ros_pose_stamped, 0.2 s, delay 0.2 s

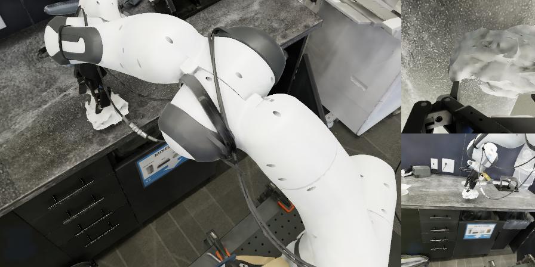R 694 197 96, -2 34 -94, -100 -3 1, 88. Camera 6 334 942, 42 -32 -85, -61 -79 0
pose: {position: {x: 0.6942, y: 0.1970, z: 0.0965}, orientation: {x: -0.707, y: 0.685, z: 0.127, w: 0.119}}
gripper: {position: 0.0880}

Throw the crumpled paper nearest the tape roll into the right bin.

pose: {position: {x: 0.7067, y: 0.1956, z: 0.0946}, orientation: {x: -0.710, y: 0.682, z: 0.125, w: 0.121}}
gripper: {position: 0.0877}
